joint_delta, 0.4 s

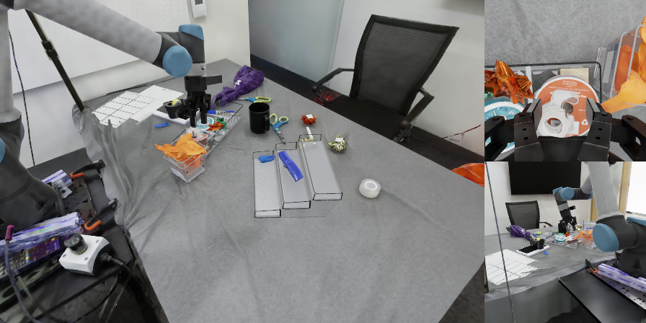R joints -186 -63 101 -116 -106 59, 559 5 113, -22 -25 -94, -86 -40 31, 48. Camera 264 -727 611, 40 62 -67, 81 -58 -6

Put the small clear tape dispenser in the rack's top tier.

R493508513478499495499
